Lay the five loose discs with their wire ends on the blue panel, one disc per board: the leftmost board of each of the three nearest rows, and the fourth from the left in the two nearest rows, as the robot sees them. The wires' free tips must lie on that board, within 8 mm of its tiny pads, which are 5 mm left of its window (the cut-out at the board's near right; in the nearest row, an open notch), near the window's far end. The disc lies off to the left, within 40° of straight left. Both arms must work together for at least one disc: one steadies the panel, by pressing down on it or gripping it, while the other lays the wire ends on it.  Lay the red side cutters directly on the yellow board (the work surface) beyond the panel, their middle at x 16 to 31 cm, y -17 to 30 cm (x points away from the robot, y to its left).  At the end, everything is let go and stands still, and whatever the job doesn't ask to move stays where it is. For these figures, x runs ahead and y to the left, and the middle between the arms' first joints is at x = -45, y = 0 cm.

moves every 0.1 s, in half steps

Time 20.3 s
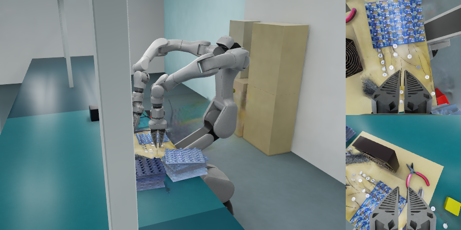C520 R432692695481595475426503568027e479580785 L476699653499600499599501511012e537562624

R513496507500488500500 L497498478
R511496506500490500500e502506513 L496498482
R509498505499488502500e503508516 L496498482
R517502506498490499500 L499498480
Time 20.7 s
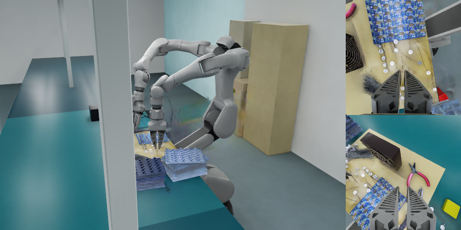C520 R433691696482595473421502561027e479581788 L476699648499600499599501510012e538562623

R513500505499492497500 L497498484
R509498503498492499500 L498498487
R505498504500494500500 L498498487
R506498502500494500500 L498498487
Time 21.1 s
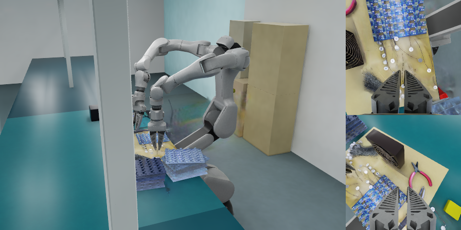C520 R436691697484594471418504557027e480581790 L475700646499600499599501510012e538562622

R505498504500494500500 L498498487
R507498505500494500500 L499498491
R503498503 L500498494
hold
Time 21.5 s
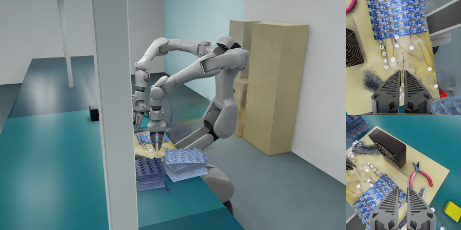C520 R437691697485594470416503554027e480580790 L475700644499600499599501510012e539562622

hold
hold
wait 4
R506500502498496499473 L498510499
R509500503497492501473 L498520499
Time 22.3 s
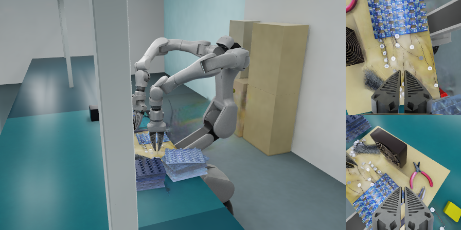C520 R437691698486594470414503552004e480580791 L475700644499600499599501510012e539563622

R516502508497486501491 L500524500
R523500506497480501500 L500520500
R531500509496474501500 L500514500
R537500509495470502500 L499510502
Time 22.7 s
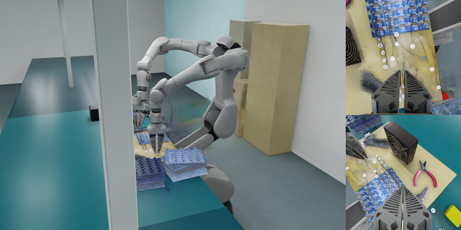C520 R442692700489594467408503539000e481579795 L475703643499600499599501510012e538564622

R540502512495466502500 L499506502500500500494
R543500511493464502500 L499504502500500500494
R545500512493464502500 L499504502
R545498510493464502500e514508537 L499504502500500500505
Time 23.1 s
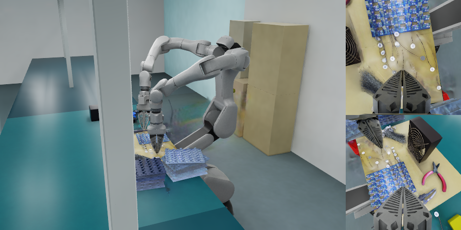C520 R451693704497593463401502514000e483578803 L475703643499600499599501511001e538565622

R543498509493464502500e513510534 L499498502500500500505
R547504511494464500500 L499494502500500500505
R543508511494464500500 L499486502500500500505
R532506505493466502500 L499480502500500500505
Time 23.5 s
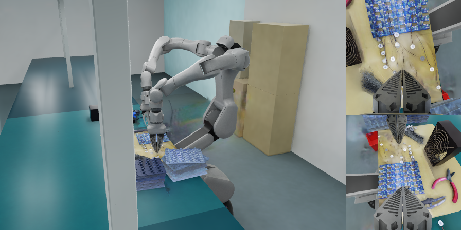C520 R460695707507591460401501484000e485580809 L475702644499600499599501510001e538564622

R527520503496476501500 L500476506500498500505
R525530501497486501500 L499474510500498500505
R517536500 L496478522500500500505
R511534498e502530501 L495482532500500500505
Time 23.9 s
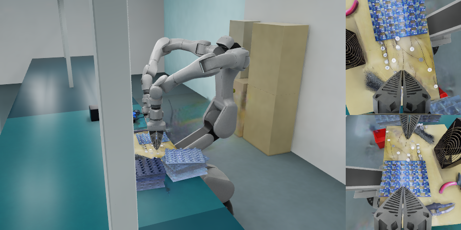C520 R463699708510591460403500475000e486581810 L474699645499600499599501510001e538562622

R505522498e502524501 L496490541500500500505
R506512502 L495494543500500500505
R502504501 L495498543500502500505
L497502537500502500505
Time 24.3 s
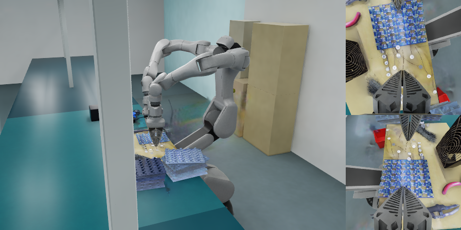C520 R464702708510591460403500475000e486584810 L473697653499600498600501509001e535561625

R500502500 L498502525500500500505
L499506521500500500505
R498502499 L499506521500500500505
L500506519501498498505
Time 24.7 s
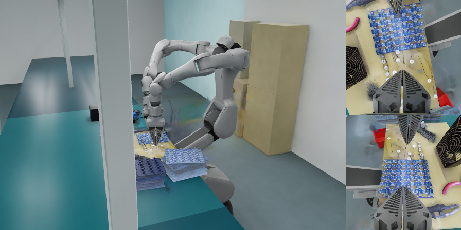C520 R464702708510591460403500475000e486584810 L473698658499600498600501509001e533562628

L499504510501498498505
L500506506500500500505
R500502500 L501506509500500500505
R500504500 L500508511500500500505
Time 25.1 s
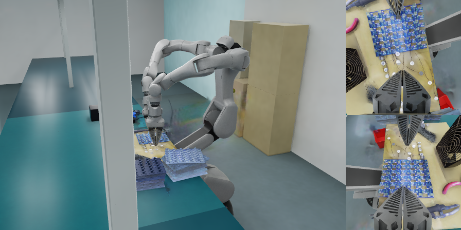C520 R464702708510591460403500475000e486584810 L473699659499600498600501508001e532563629

L499506508502498501505
L499506504502498501505
R499504502 L501508503500498500505
R499504502 L501506503500498500505
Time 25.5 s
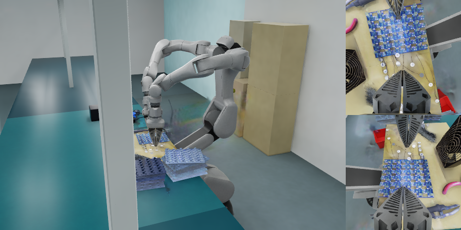C520 R464702708510591459403500475000e486585810 L473701660499600499600501509001e532564629

R499504502 L499502502500500500505
R499504502 L499500502500500500505
R499504502 L499500502500500500505
R499504502 L500500500501498498505
R499504502 L500500500501498498505
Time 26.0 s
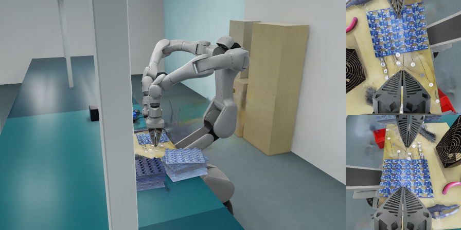C520 R464702708510591459403500475000e486585810 L472701660499600498600501509001e532564629

R499504502 L503500503500500500505
R499504502 L502500505500500500505
R499504502 L500498500500500500505
R499504502 L498498499500500500505
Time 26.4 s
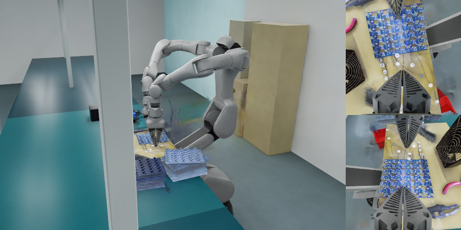C520 R464702708510591459403500475000e486585810 L473701660499600498600501509001e532564629

R499504502 L498500499500500500505
R499504502 L500500500500500500505
R499504502 L500500500500500500505
R499504502 L500500500500500500505
R499504502 L500506500500500500505
R499504502 L500510500500500500505
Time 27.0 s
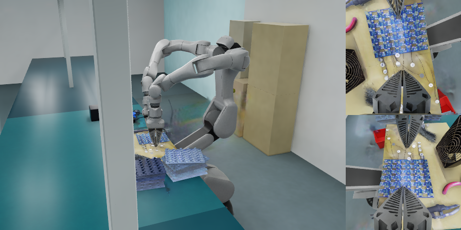C520 R464702708510591459403500475000e486585810 L472701660499600498600501509001e532564629

R499504502 L500512500500498500505
R499504502 L498512499500498500505
R499504502 L498508499500500500505
R499504502 L500506500500500500505
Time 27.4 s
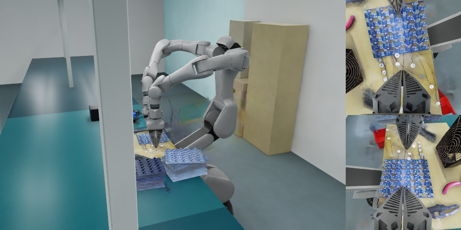C520 R464702708510591459403500475000e486585810 L473703660500600499600500510001e531566630

R499504502 L500504500500500500505
R499504502 L499502497500500500505
R499504502 L499502497499500502512
R499504502 L501502498499500502512
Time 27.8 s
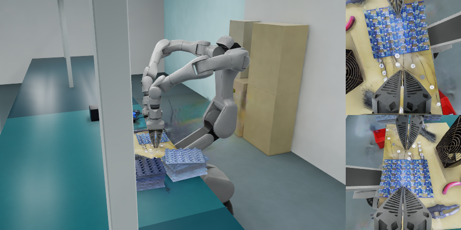C520 R464702708510591459403500475000e486585810 L473703661499600499600501509008e531566630

R499504502 L501502498500500500508
R499504502
R499504502
R499504502
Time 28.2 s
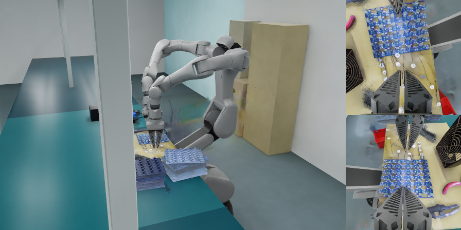C520 R464702708510591459403500475000e486585810 L472703660499600499600501510012e531566629

R499504502
R499504502 L500490500
R499504502 L500478500
R499504502 L508470501500496500500
R499504502 L520470505500492500500
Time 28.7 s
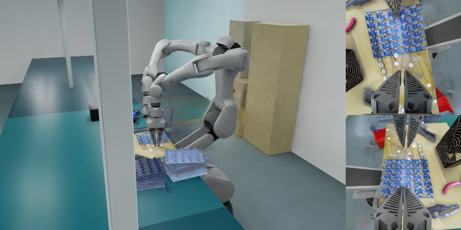C520 R464702708510591459403500475000e486585810 L475700661500600499599500511012e533564628

R499504502 L529480508499480502500
R499504502 L535488508499472502500
R499504502 L544500507500472500500
R499504502 L542504507500476500500
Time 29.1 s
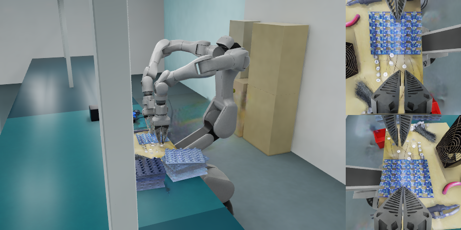C520 R464702708510591459403500475000e486585810 L480698663499600499597501525012e535564625

R499504502 L537506505498480499500
R499504502 L523504500498488499500
R499504502 L521504501501490498500
R499504502 L518502502500490500500
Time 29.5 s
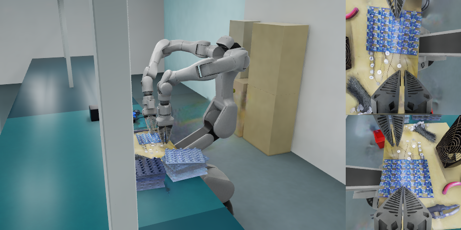C520 R464702708510591459403500475000e486585810 L486699664499600499593501536012e537567622

R499504502 L518502502500490500500e503492499
R499504502 L516502502501492498500e499486504
R499504502 L500494500499494502500
R499504502 L501496503
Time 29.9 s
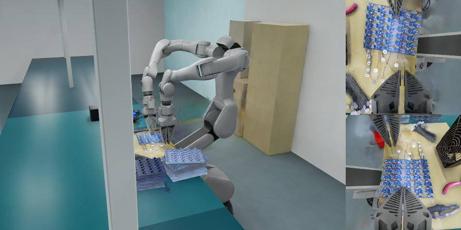C520 R464702708510591459403500475000e486585810 L489699665500600499592501540012e537566622

R499504502 L510500501500494500500
R499504502 L513502500500492500500e499486504
R499504502 L509502499e495478509
R499504502 L488492498
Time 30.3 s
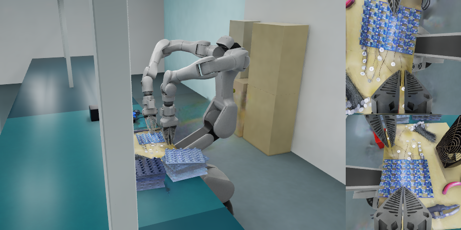C520 R464702708510591459403500475000e486585810 L492700665500600499590500543012e537565622

R499504502 L489492500
R499504502 L496496499
R499504502 L498498499
R499504502
R499504502
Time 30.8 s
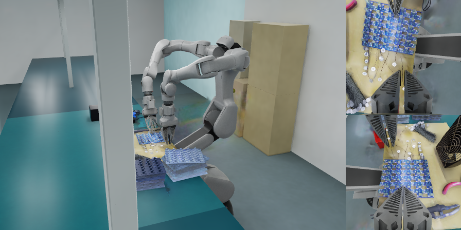C520 R464702708510591459403500475000e486585810 L491699665500600499590501543012e537564623

R499504502
R499504502
R499504502
R499504502
R499504502
R499504502
R499504502
R499504502 L498508499
R499504502 L498518499
R499504502 L501522498
R499504502 L501520498e488492515
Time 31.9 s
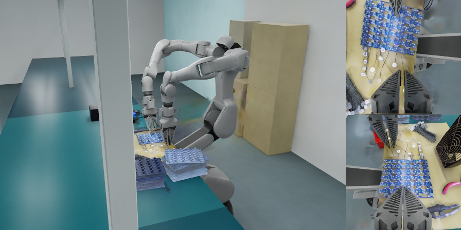C520 R464702708510591459403500475000e486585810 L491701665500600499590501544012e537565623

R499504502 L500516500e488484517
R499504502 L489502500
R499504502 L493500502499500502494
R499504502 L500500500500500500494
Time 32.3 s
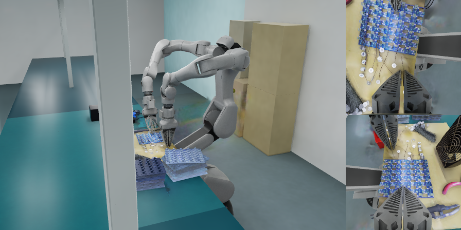C520 R464702708510591459403500475000e486585810 L491704665499600499590501544005e536563625

R499504502
R499504502 L501502498500500500505
R499504502
R499504502
R499504502
R499504502
R499504502 L502492501
R499504502 L502482501
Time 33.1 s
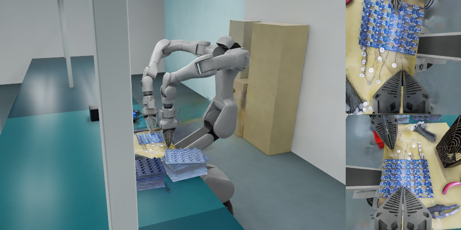C520 R464702708510591459403500475000e486585810 L491703665499600499590501544002e536563625

R499504502 L498468506e497466514
R499504502 L494460511498502499500e494456521
R499504502 L478472515
R499504502 L483492517500504500500
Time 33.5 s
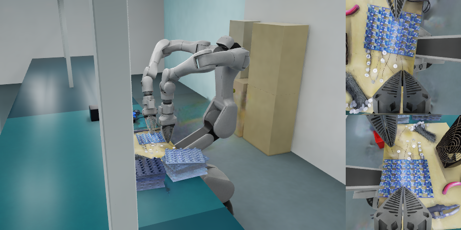C520 R464702708510591459403500475000e486585810 L489698667500600498590501543002e535558628

R499504502 L490502516
R499504502 L493504514
R499504502 L495504513e489488519
R499504502 L497506509e491486518
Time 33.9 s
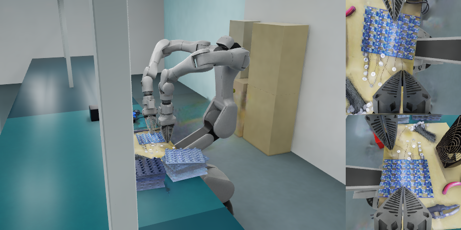C520 R464702708510591459403500475000e486585810 L489699669501600499591500542002e532558631

R499504502 L489504502
R499504502 L493506502
R499504502 L497508501
R499504502 L499508502
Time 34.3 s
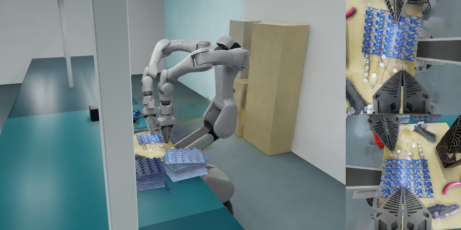C520 R464702708510591459403500475000e486585810 L488700670500600499591501542002e532557632

R499504502 L499504502
R499504502 Le498492506
R499504502 Le498492506
R499504502 L496496501
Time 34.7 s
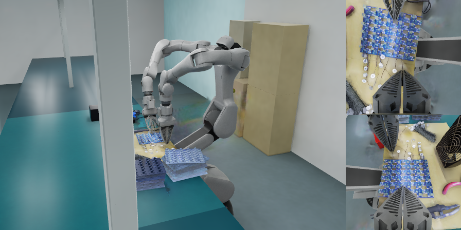C520 R464702708510591459403500475000e486585810 L488701670500600499591500542002e531557633

R499504502 L496496501
R499504502
R499504502
R499504502
R499504502
R499504502
R499504502
R499504502
R499504502
R499504502
R499504502 L500506500500504500500
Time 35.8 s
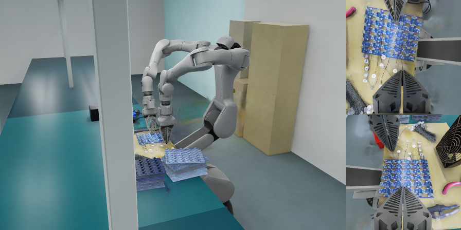C520 R464702708510591459403500475000e486585810 L488701670500600498591501542002e531557633

R499504502 L500512500
R499504502 L502512501500504500500
R499504502 L502510501
R499504502 L503508503
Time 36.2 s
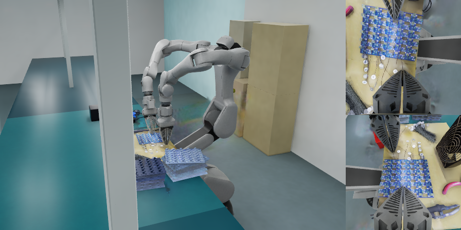C520 R464702708510591459403500475000e486585810 L487702670500600498592501540002e531557633

R499504502 L503506503
R499504502 L502504501
R499504502
R499504502 L502502501500502500512
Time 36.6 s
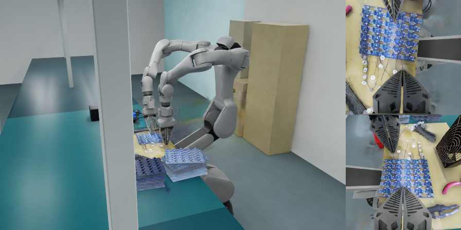C520 R464702708510591459403500475000e486585810 L487703670500600498592501540004e531558633

R499504502 L502502501500502500512
R499504502 L502502501500502500507
R499504502
R499504502
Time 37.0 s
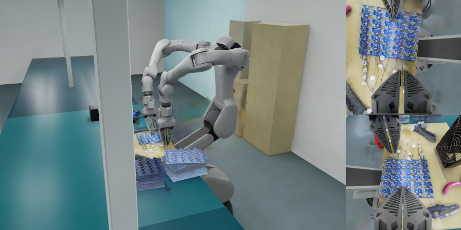C520 R464702708510591459403500475000e486585810 L487703670500600498592501539012e530558633

R499504502
R499500502 L502488501
R499494502 L500478500
R499484502 L497470484500504500500
R500476500 L494468468500508500500
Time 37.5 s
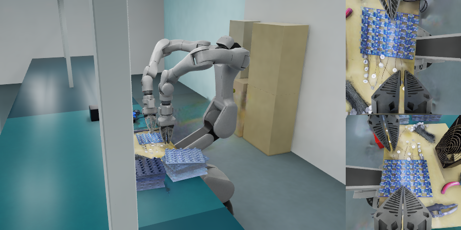C520 R464701708510591460403499475000e487584811 L488700668500600498593500536012e532555632

R501470503 L490480445499516502500
R500466506 L488488434501522503500
R498472506 L490492450502518501500
R497476509499502497530 L488492451501518503500
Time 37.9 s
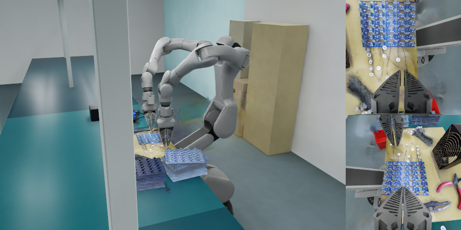C520 R463695709510591459403499475004e487581813 L488699656500600498597500523012e536551629

R496476516499500497530 L487496436501522503500
R496474518500500500521 L486496431502522501500
R494474517 L486494433501522503500
R493480519 L487496436499520502500
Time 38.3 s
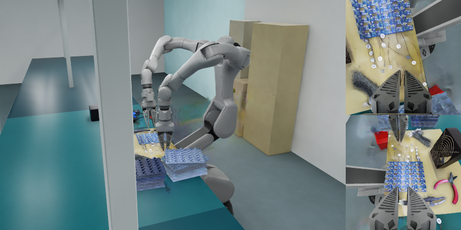C520 R462691712510591459403500475028e489579815 L487699643500600498600500506012e540550625

R493484519e511502517 L488496445499518502500
R498490512e509506512 L489496466501510503500
R500494511 L493496472502508501500
R500494511 L492496469500508500500
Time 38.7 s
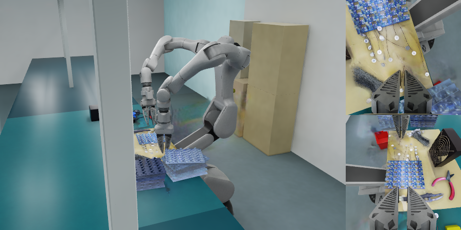C520 R461689715510591459403500475028e490579818 L486700635500600499600500497012e542550623

R499492508 L491496471499508502500
R497492508 L494498476499508502500
R500496506 L494498481
R501498504 L494496487
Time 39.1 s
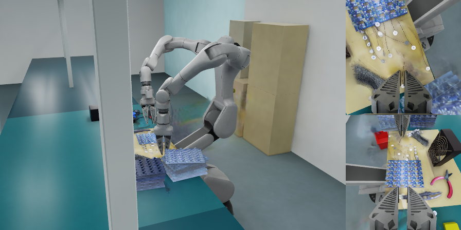C520 R461688716510591459403500475028e491579819 L485700632499600499600501493012e543551622

R501498504 L496498488500502500500
R501496503 L497498486500504500500
R501496503 L497498486
R501496504 L498500489500504500500
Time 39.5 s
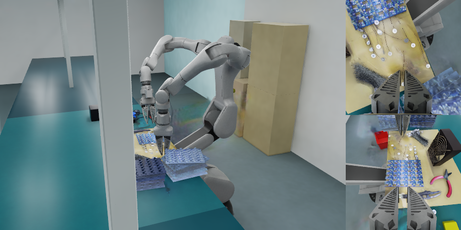C520 R460687717510591459403500475028e491579819 L485699629499600499600500491012e543551622

R502496505 L497500486
R502496501 L497500490
L498498495
L499498497
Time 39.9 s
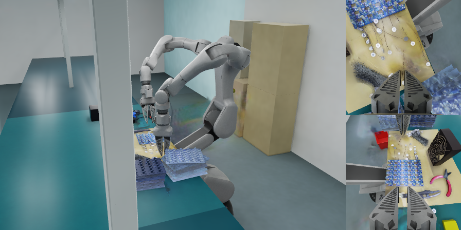C520 R460687717510591459403500475028e492579820 L485699628500600499599500490012e543551622

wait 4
L499508496
L498518495
L499522497
L500520500
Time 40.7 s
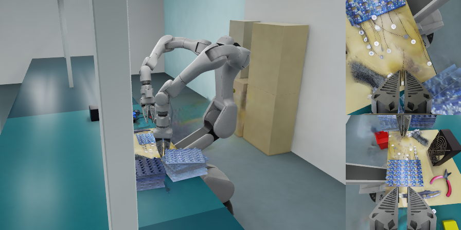C520 R460687717510591459403500475028e492578820 L485702627500600499599500490012e542553622

L499514502
L499510502
L497504501499502502494
L497502501499502502494
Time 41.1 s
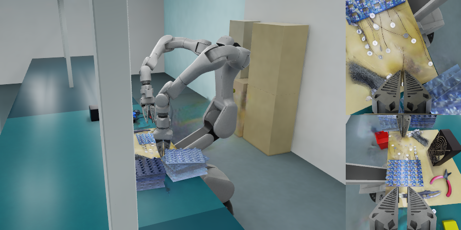C520 R460687717510591459403500475028e492578820 L485704627499600499599500489004e542554622

hold
L497500501500500500505
L497500501500500500505
L497500501502500501505
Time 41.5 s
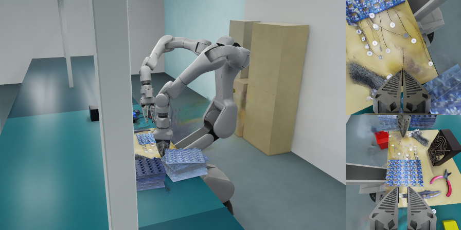C520 R460687717510591459403500475028e492578820 L485704627499600499599501489001e542554622

L499500502502500501505
L499500502500500500505
L499490502500500500505
L499480504500500500505
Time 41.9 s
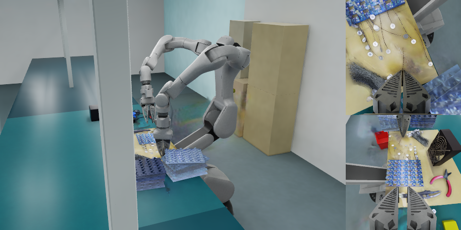C520 R460687717510591459403500475028e492578820 L485703627499600499599501489001e542553622

L502478524500498500505
L505482546500498500505
L502488565500494500505
L500490570499488502505
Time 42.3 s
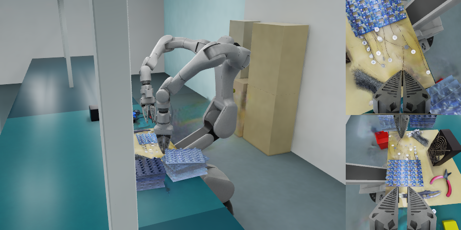C520 R460687717510591459403500475029e492578820 L485700637499600499600501493001e541550624

L503494556500490500505
L506496555500490500505
L504496565500488500505
L509498569498488499505
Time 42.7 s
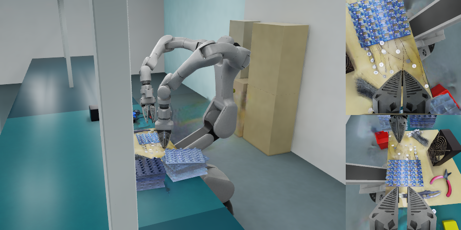C520 R460687717510591459403500475028e492578820 L486699649499600499600501500001e539549627

L509500569498488499505
L509500571498488499505
L510500567501490498505
L511500565501490498505e481518517
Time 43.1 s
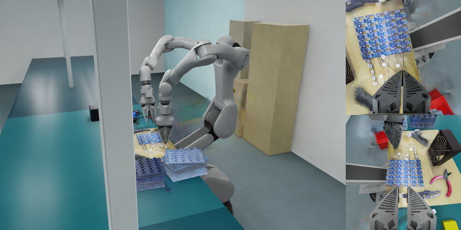C520 R460687717510591459403500475028e492578820 L486697665499600499600501509001e534550632

L510500561498490499505
L513504552499490497505
L510504531499494497505
L504506525500496500505
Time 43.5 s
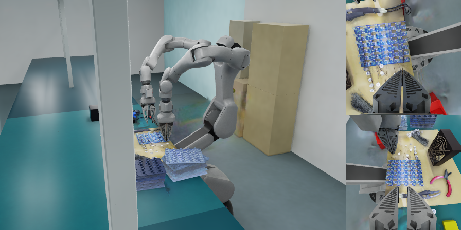C520 R460687717510591459403500475028e492578820 L488698673499600499599501514001e531552635

L501506526500494500505
L504506525500494500505
L503506520500496500505
L505506517501498498505
